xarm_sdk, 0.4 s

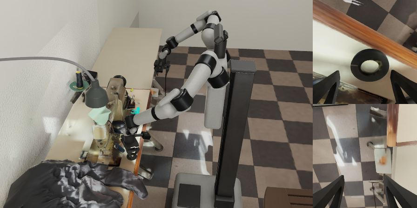R 326 -387 122, 1 -1 -100, 100 -6 1, 55. L 402 296 27, 0 -1 -100, -52 85 -1, 69. Camera 79 1577 1237, 12 -82 -56, -99 -14 0
right.set_servo_cartesian([325.5, -387.0, 122.0, 179.4, 0.3, 86.8])
right.set_gripper_position(517)
left.set_servo_cartesian([402.2, 295.8, 27.0, -179.1, -0.2, -148.7])
left.set_gripper_position(648)

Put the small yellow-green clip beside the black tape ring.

right.set_servo_cartesian([380.2, -373.9, 100.4, 179.5, -0.2, 87.3])
right.set_gripper_position(337)
left.set_servo_cartesian([390.8, 320.9, 54.2, -174.6, 6.1, -161.8])
left.set_gripper_position(490)
